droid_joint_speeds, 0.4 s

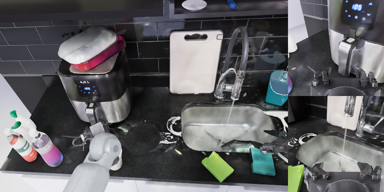R joints 36 -20 -100 129 72 -9 10, 430 -329 122, 80 23 -56, 27 -96 0, 89. L joints 17 -42 20 -94 -85 25 -55, 687 320 150, 83 21 -51, 25 -97 1, 62. Camera 72 189 899, 68 -12 -72, -26 -96 -8

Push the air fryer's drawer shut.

done
